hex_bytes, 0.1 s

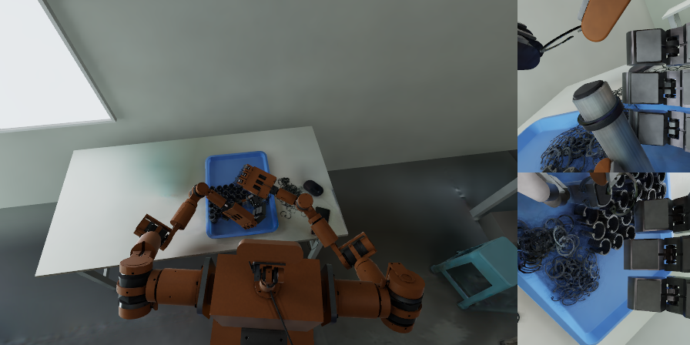R -51 1231 713, 5 98 17, 18 15 -97, 33, tips -132 -55 130, -138 -97 125, -108 -120 125, -86 -145 113. L -49 1333 711, 23 10 97, 96 -20 -21, 26, tips -135 63 125, -126 99 122, -98 121 122, -74 144 110. Camera 1399, 0 83 56, 100 0 0

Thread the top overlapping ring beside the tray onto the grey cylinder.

7FB807809800800800B97800800800800800800800800800800800800800800800800800800CA2800800800800800800800800800800800800
